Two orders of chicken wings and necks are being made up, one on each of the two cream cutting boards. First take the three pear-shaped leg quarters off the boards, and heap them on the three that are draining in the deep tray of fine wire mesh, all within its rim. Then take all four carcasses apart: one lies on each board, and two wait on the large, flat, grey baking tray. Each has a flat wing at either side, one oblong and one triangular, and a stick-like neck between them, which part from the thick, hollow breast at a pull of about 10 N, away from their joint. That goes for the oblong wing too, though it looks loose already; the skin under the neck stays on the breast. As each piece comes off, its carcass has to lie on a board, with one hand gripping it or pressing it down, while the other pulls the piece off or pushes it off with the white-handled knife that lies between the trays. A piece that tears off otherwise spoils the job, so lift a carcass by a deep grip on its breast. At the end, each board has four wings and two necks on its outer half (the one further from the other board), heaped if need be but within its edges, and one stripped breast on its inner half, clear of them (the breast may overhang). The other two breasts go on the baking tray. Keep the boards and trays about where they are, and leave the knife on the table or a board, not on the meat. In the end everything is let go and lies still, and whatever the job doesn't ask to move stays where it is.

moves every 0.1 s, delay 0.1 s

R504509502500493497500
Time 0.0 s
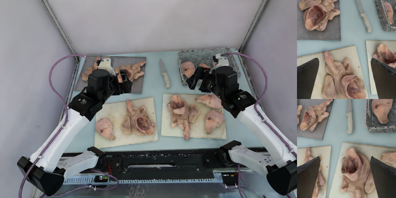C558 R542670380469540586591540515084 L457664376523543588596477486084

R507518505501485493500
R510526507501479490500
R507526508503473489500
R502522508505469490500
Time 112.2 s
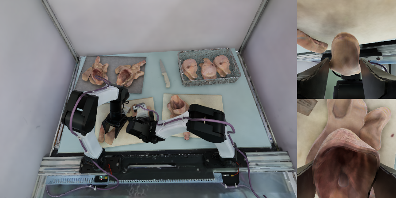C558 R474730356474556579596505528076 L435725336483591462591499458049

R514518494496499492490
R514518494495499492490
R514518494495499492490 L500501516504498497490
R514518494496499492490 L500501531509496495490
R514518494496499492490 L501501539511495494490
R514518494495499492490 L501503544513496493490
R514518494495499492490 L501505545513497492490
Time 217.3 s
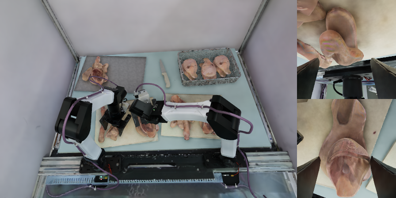C558 R482718358475579556593505535083 L436727342491598481591500458083

R547465519505505501500 L500471501
R547466519505504500500 L499485496
R533477511503502499500 L498492494
R533484509502501497500 L512489504501501499500
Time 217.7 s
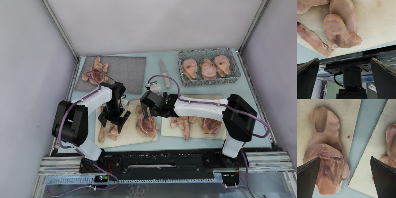C558 R495709366477575562596507527083 L436721343492598483591500458083

R535485508502501497500 L525484512505501497500
R543483510503502497500 L538481519508502495500
R535482508503501498500 L534485516507501495500
R532479509503501499500 L535488512506500495500
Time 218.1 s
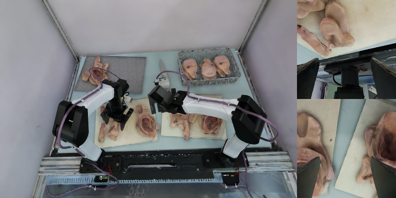C558 R504707369481574564597504523083 L442717347494599490590501456083

R533481509503500498500 L537491511505500495500
R541483511502502498500 L544489515507500495500
R533485507 L538491513506500495500
R531483506501500499500 L539493512506500495500
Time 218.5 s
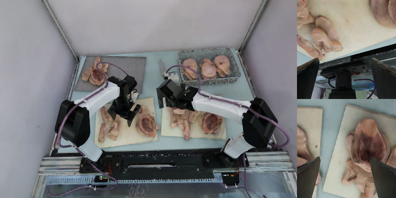C558 R515703375486572568598503517083 L452713350498600496589500454083

R530484506501499499500 L541494511507499494500
R537485508501499499500 L550494515509500493500
R530488504 L543495514508500494500
R527486503500498499500 L545496515509500493500
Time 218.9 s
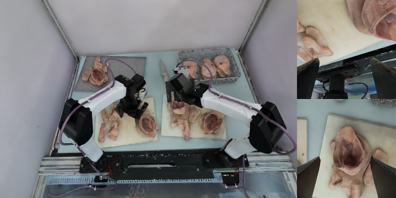C558 R528699381492569571600502510083 L464711352502600503587500451083

R525486504500497500500 L546497514509499493500
R532486507500498500500 L553497514511500492500
R526487505 L546497513510500493500
R525486504501497500500 L547498514511500493500
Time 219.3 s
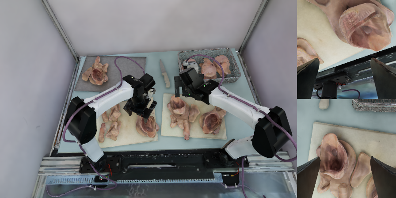C558 R536696384495568573600501505083 L474710353506600507587499450083

R524486504501497500500 L548497515511499493500
R530485507501498500500 L554497517513499492500
R524486505 L547497515511500493500
R522484506502497501500 L547497515512500493500
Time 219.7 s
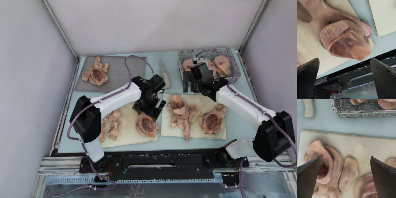C558 R549693389501567574600500499083 L487710355511598515585498448083

R521482507502496501500 L549496516512500493500
R527479511503497501500 L556496518514499492500
R521478509504497502500 L548496515512500492500
R518474511505496502500 L549496514512500492500
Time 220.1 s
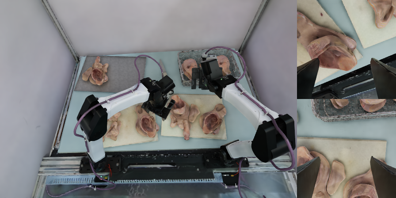C558 R560692392506568573600498494083 L499709356515596522584499446083

R518470514506496502500 L550495514512499492500
R525466518507497502500 L557493518514499491500
R520470515507497502500 L549495515512499492500
R517473515506496502500 L549495513512500492500
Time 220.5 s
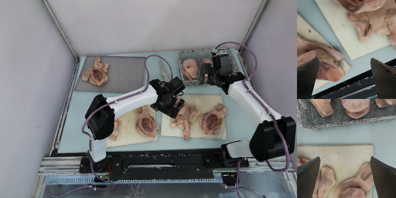C558 R570687396510565575599499489083 L510709358519594529583500445083

R517476516505496502500 L550494513512500491500
R524472521506497502500 L558493516514500490500
R519475518506497501500 L549493514512500491500
R518476518505496501500 L551494512513500491500
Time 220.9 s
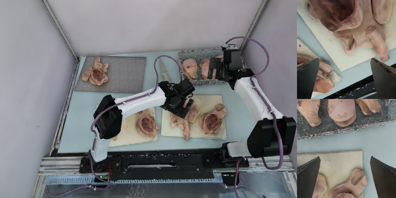C558 R580684400513564576599499483083 L522709360524591535582500443083

R517476519506496501500 L552493512513500491500
R524472523507497501500 L559492514514500490500
R519475519506497501500 L550493513512499490500
R519474519506496500500 L549495510512499490500
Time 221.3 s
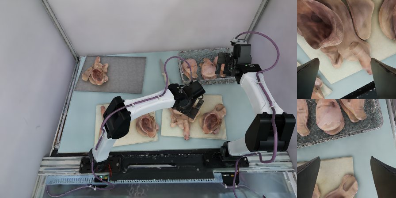C558 R589681404517563576598499479083 L534709362529586541581502441083

R519473521507496500500 L550495507513500490500
R526472523507497500500 L560494507514500489500
R520476518506497501500 L551494508512499490500
R506479514506495501500 L551496504512500490500
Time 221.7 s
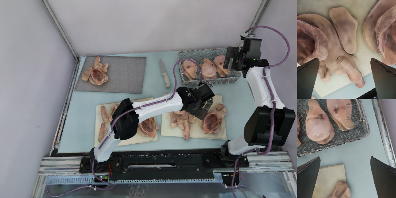C558 R599678408521561577597500474083 L545710362533582547579503439083

R493483509505492501500 L550497501513500490500
R489483507505492500500 L555496502514500489500
R490483507505492500500 L548496503513499489500
R490483507505493500500 L543497501512499490500
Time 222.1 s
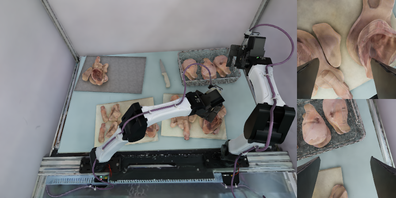C558 R600677409520561577597500475083 L555711361537577552579504438083

R490483507505493500500 L537496500511499490500
R491484506505494500500 L538493501510499489500
R494488505504496500500 L535493502510499489500
R496492503503498500500 L532493502509499490500
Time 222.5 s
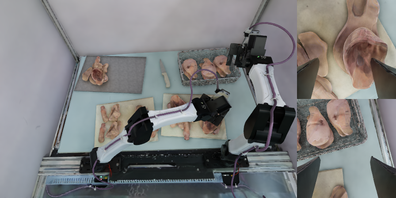C558 R599675410517559579598501479083 L563713359540573555578505437083

R498494501 L528493502508499491500
R500495501 L527492502508499491500
R500495500 L525492502508499491500
R500496500 L525492501508499491500
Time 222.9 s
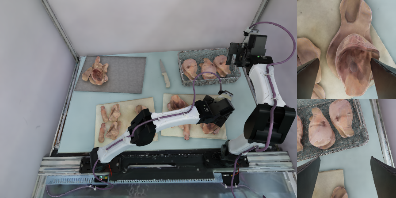C558 R598674411515558580598501480083 L567714359542570558578505437083

R500497499 L525492500507500492500
R500497499 L523492501507499492500
R500498499 L520492502506499493500
L516492502505499494500
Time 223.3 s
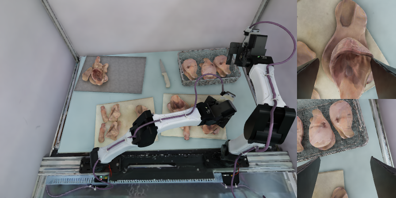C558 R598673411516557581598501480083 L570715358543568559578505437083

L515491502505499493500
L514491502505499494500
L513492502505499494500
L511493501504500495500
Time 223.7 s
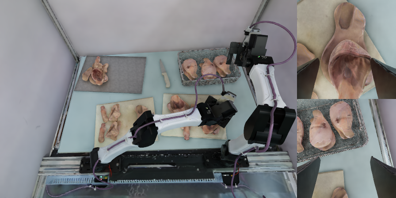C558 R598673411516557581598501480083 L571714359544566561578505438083

L509495502503500496500
L506497501502500498500
L503500500
hold
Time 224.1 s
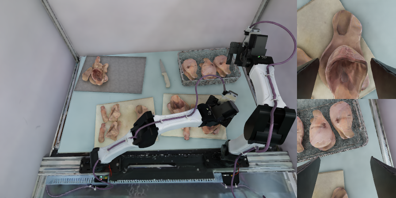C558 R598673411516557581598501480083 L573713359546562563579503439083

hold
hold
L499499501
L499499501
hold
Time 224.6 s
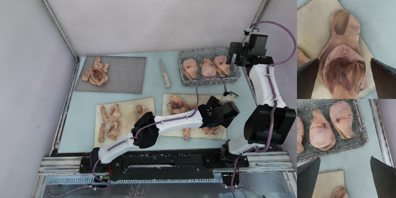C558 R598673411515557581598501480083 L574713359547562563579504438083

L498501501
L497502500
L498502500
L497502500
L498502500
L498502500
L498502500
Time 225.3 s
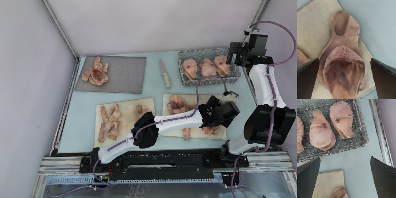C558 R598673411515557581598501480083 L574712359547562563578504438083

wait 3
L499512501498500501500
L499522501497500503500
L497534500496500504500
L495542499495500505500
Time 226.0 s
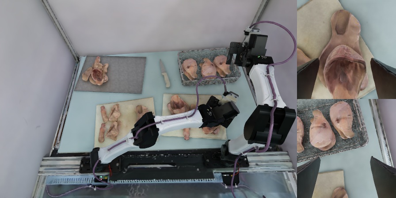C558 R598673411515557581598501480083 L573714359546563563579505438083

L495535499496500504500
L495530498497500504500
L493531499497500504500
L492532499497500504500
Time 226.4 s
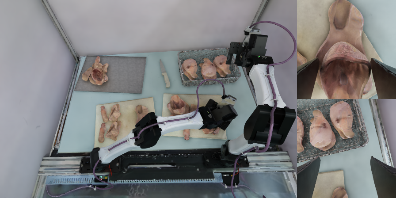C558 R598673411515557581598501480083 L573721358544566561578505438083

L492530499497500504500
L493524500498500504500
L494520501498499503500
L494521502503500500500
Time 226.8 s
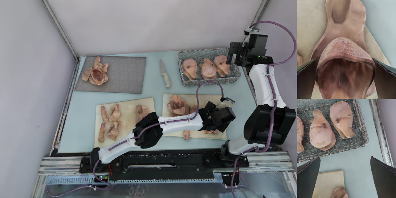C558 R598673411515557581598501480083 L572726357543568560578506437084

L494522502508500496500
L495519503513500492500
L496513503516500491500
L495513503512500495500
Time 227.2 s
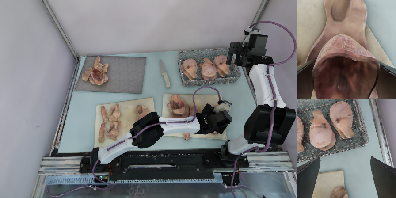C558 R598673411515557581598501480083 L572729357549558565578504438084

L496513504508500499500
L495514503504500502500
L494515502502500503500
L493516502501500503500
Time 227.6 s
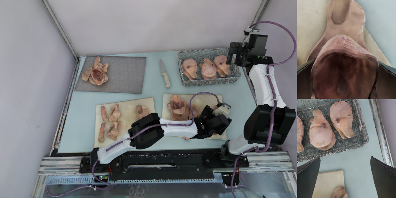C558 R598673411515557581598501480083 L572729358551552568578505438084

L493516502501500503500
L492515501500500504500
L492515501500500505500
L491515501499499505500
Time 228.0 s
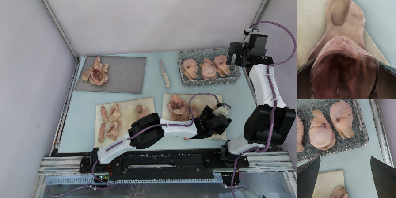C558 R598673411515557581598501480083 L573729358552551569578505438084

L491515501499499505500
L492515500499500505471
L492514500499500505471
L492515500499500505476
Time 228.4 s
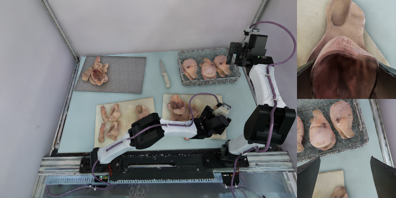C558 R598673411515557581598501480083 L573729358552551569578505438078

L492515500499500505478
L492515500499500505479
L492515500499500505480
L492515500499500505480
L500496501501499499490
L508477503502499493490
L514458506504498487490
L520439509506497481490
L519440508506497481490
L519441508506497481490
L519441508505497481490
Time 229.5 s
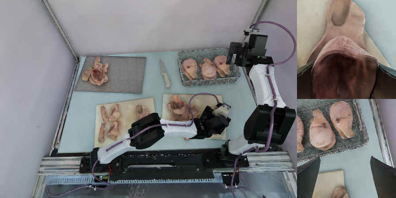C558 R598673411515557581598501480083 L573728358552550569578504438075

L519441508505497482490
L519442508505497482490
L519442508505497482490
L518442507505498482490
L518444507505498482490
L518445507505498483490
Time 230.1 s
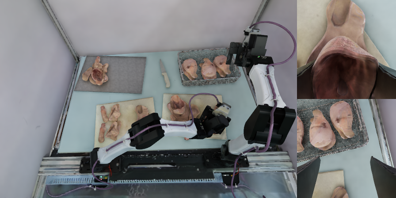C558 R598673411515557581598501480083 L573728359552549570579504438075

L517447506504499484490
L516451504503499485490
L514457503503500487490
L512468502502500490490
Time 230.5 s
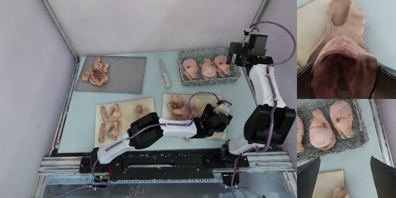C558 R598673411515557581598501480083 L575721360554543572580500440075

L507484500501500494490
L502502499
L498516497498501504490
L497520497498501505490
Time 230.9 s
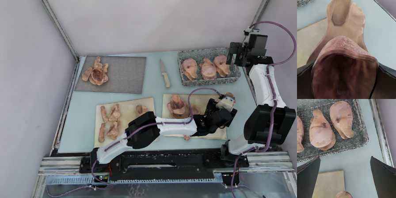C558 R598673411515557581598501480083 L579709361558534574580493440075

L497520497498501505490
L490516498498501505490
L484511499498500505490
L472502500498499506490
L462487503498498504490
L451464507498496501490
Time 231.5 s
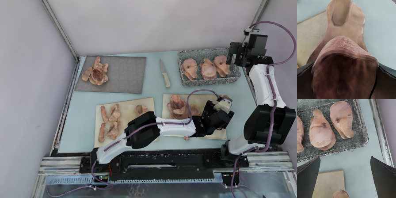C558 R598673411515557581598501480083 L572715360555540573581498441075

L444446511499495499490
L447447514499495497490
L450459515499495499490
L454479514498496501490
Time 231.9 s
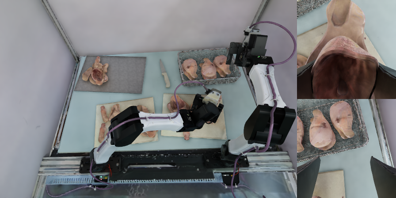C558 R598673411515557581598501480083 L557696365552537577584495446075

L466504507497498505490
L466518508496499508490
L465520511496499509490
L459516515496499508490
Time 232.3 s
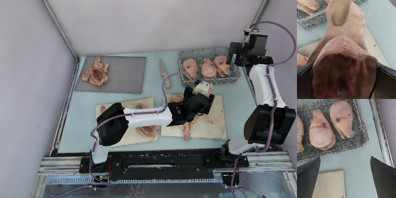C558 R598673411515557581598501480083 L547693369548538579586495450075

L466508513497499506490
L468504517498499504490
L471506518499500503490
L468513520498501504490
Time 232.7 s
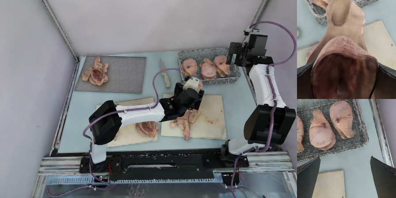C558 R598673411515557581598501480083 L537693376543541580589496454075

L475516515498502505490
L477516520499501504490
L479515521499502503490
L477516523499502502490
